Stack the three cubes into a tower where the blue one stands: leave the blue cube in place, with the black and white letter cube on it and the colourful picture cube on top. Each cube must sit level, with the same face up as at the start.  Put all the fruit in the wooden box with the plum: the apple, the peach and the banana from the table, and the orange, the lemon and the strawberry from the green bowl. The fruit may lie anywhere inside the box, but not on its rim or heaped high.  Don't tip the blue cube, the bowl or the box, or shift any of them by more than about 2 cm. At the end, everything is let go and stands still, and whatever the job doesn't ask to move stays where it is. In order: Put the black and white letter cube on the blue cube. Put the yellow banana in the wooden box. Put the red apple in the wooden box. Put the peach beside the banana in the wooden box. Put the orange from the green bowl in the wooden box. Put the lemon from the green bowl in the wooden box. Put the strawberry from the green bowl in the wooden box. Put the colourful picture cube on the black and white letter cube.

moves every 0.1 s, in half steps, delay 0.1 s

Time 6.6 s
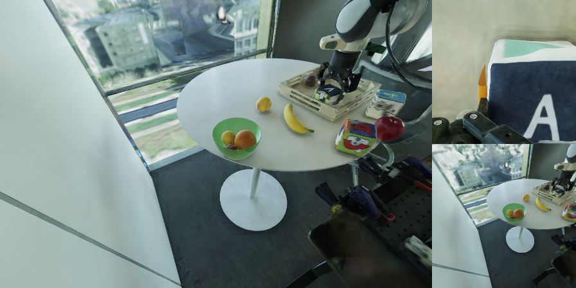C546 R604597407501600497541497409088e621460316

R500510512
R499506511
R498506512
R500504509
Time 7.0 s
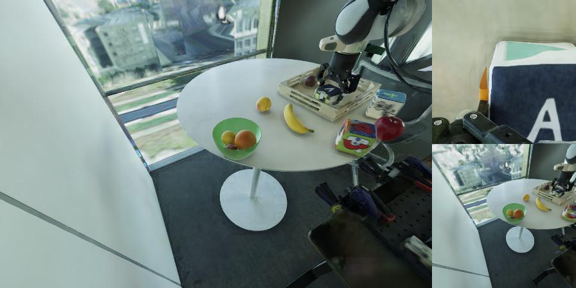C546 R604598408501600498541498409088e621461317

R500504504
hold
hold
hold
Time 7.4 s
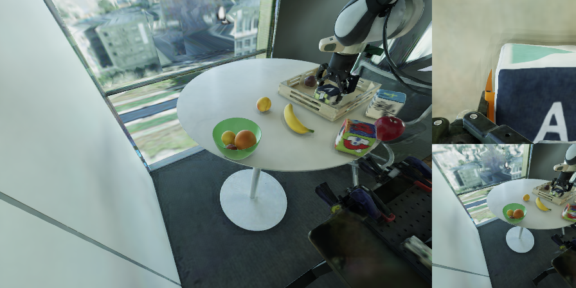C546 R604599409500600500541500409088e621461317

hold
R501500498500498500460
R501500498500498500460
R501500498500500500460
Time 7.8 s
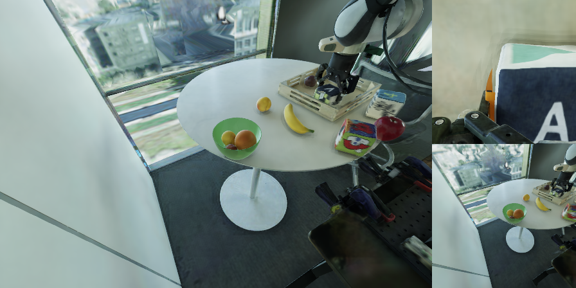C546 R604599409500600500542500409082e621461317

R501500498500500500460
R501500498500500500460
R501500498500500500460
R501500498500500500460
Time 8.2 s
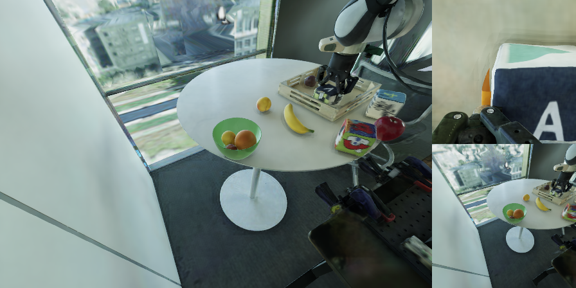C546 R604599409500600500542500409070e621461317

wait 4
R499472497
R499444497
R510406494500510500490
R520378488498522499490
R548372479498536499490
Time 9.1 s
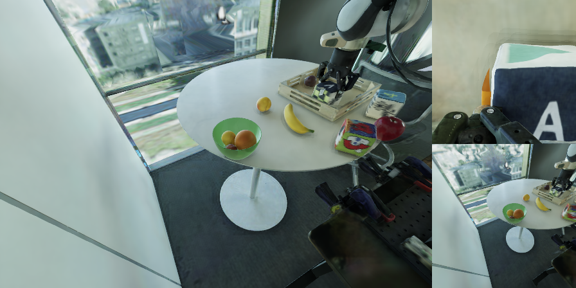C546 R604594409499600501540501408070e623459314

R568380472497544496490
R585406463497550496490
R593430453497552496490
R572458458497538496490
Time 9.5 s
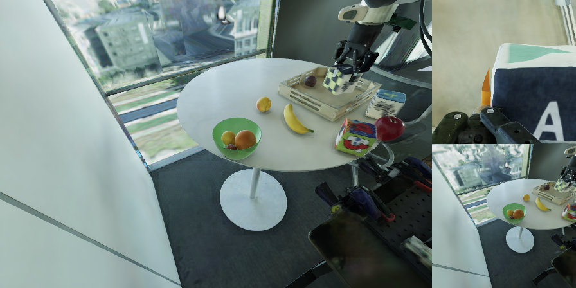C546 R612578408498600501521502402070e630454305

R571470455496538495490
R571474455496542495490
R577476456496548495490
R582476456497552496490
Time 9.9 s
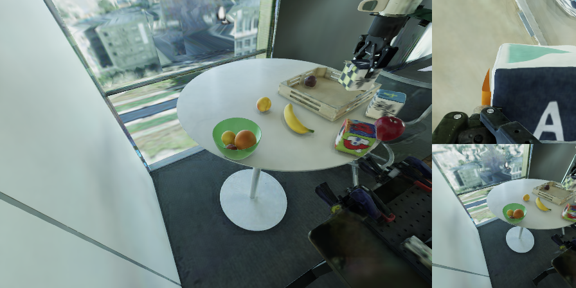C546 R622574404498600501500501400070e635452299

R581478458497554496490
R576480458497554496490
R552484465497538496490
R545486468497538496490
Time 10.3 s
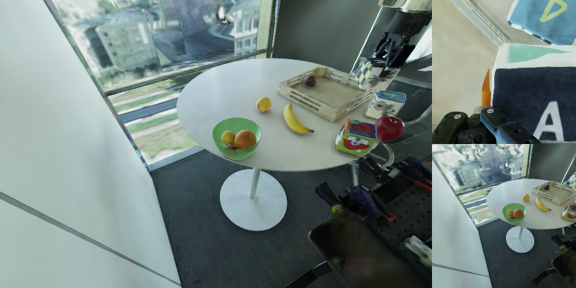C546 R633572401498600501475501403070e639451295

R540488470496538495490
R536490472496534495490
R537490475496534495490
R534490476497532496490
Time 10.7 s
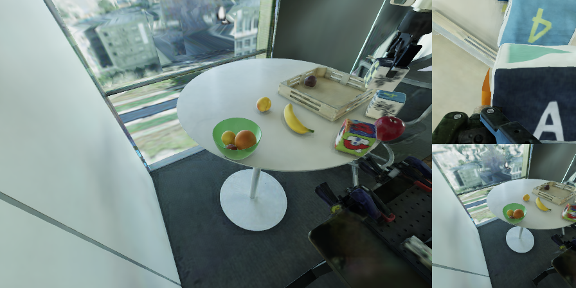C546 R638572399498600501459500409070e641451292

R533488477497530496490
R528488479497526496490
R527488481497524496490
R525490480496524495490
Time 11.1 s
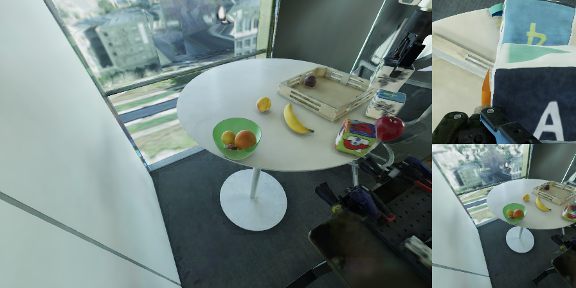C546 R642572397498600501447500415070e642450291

R528490479496524495490
R524492481496518495490
R519490483496512495490
R514490483497508496490
